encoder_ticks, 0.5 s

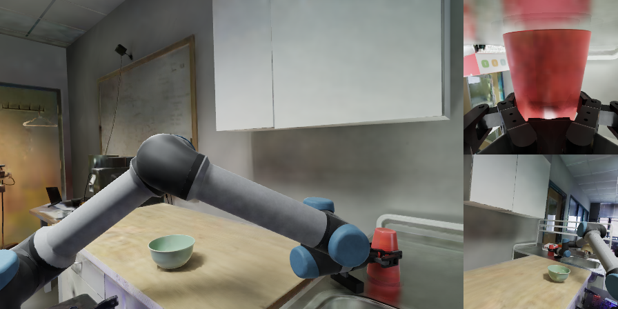R joints -226 -36 61 -21 71 -1, 797 -521 76, 89 -46 -6, 46 89 0, 63. Camera -48 -690 386, 75 66 -4, 66 -75 -2
-525,1640,2738,1804,2858,2035,63

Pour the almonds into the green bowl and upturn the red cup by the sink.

-525,1645,2743,1795,2858,2035,23
